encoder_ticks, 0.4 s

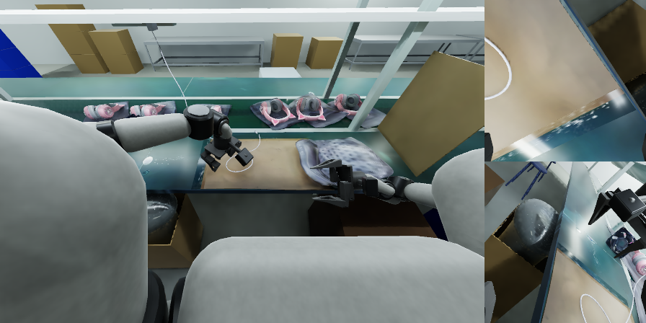R joints -19 77 -48 -98 9 -80 -28, 334 -158 174, -5 100 -5, 72 7 69, 89. L joints -55 57 -62 -126 -31 22 -85, 454 136 146, 7 11 -99, -82 58 0, 89. Torso joints 561. Base. Camera 65 62 552, 69 0 -72, 0 -100 0
1830,2924,1507,931,2152,1138,1725,89,1426,2700,1347,617,1700,2303,1080,89,561,0,0,2048

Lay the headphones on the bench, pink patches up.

1830,2924,1507,931,2152,1138,1725,89,1426,2700,1347,617,1700,2303,1080,89,561,20,3,2048
